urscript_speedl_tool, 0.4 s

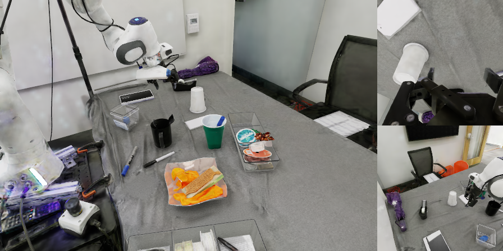R -134 448 993, 17 93 32, -96 8 25, 82. Camera 606, -3 56 83, 100 6 0

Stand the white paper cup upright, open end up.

speedl(in_tool([-0.125, -0.196, 0.076, 0.17, -0.40, 0.51]), a=5)
rq_move(1)
